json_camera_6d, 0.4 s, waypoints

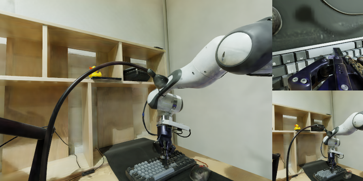R 132 336 559, -12 83 -55, -88 -34 -32, 0. Camera 370, -5 -100 7
{"arm": {"position": [0.132, 0.336, 0.559], "rotation": [0.455, -0.443, -0.772, -0.882, -0.344, -0.322], "gripper": 0.000}}

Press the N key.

{"arm": {"position": [0.129, 0.346, 0.568], "rotation": [0.473, -0.422, -0.773, -0.869, -0.366, -0.332], "gripper": 0.000}}
